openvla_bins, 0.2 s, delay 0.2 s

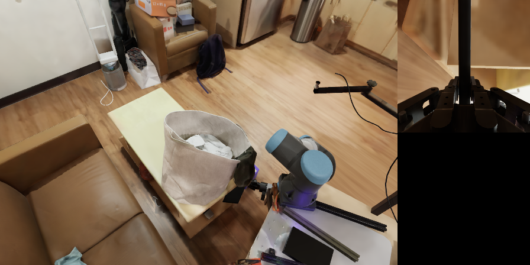R 343 369 1752, -93 -21 30, -10 -64 -76, 16. Camera 1032, 0 -62 -79

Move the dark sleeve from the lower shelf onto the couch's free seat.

133 105 128 130 124 119 0
